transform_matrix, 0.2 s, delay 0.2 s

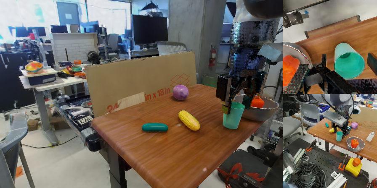R 449 -10 56, 0 0 -100, 23 97 0, 73. Camera 275 431 253, 76 -55 -35, -59 -81 -1
matrix: -0.972 0.234 0.000 0.449 0.234 0.972 -0.002 -0.010 0.000 -0.002 -1.000 0.056; gripper: 0.073

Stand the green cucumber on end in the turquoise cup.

matrix: -0.971 0.237 -0.005 0.446 0.237 0.971 -0.003 -0.010 0.004 -0.004 -1.000 0.056
